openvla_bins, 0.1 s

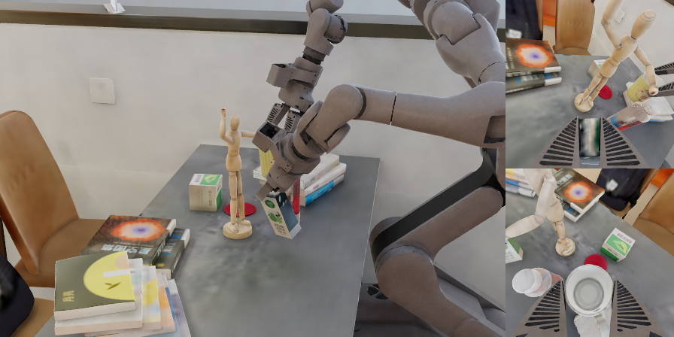R 53 -62 1893, -40 89 21, -48 -40 78, 87. L 30 50 1655, -30 39 87, 60 -64 49, 34. Camera 845, 0 -93 -38

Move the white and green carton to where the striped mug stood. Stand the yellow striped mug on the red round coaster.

124 129 128 126 131 130 173 136 127 127 127 132 132 59
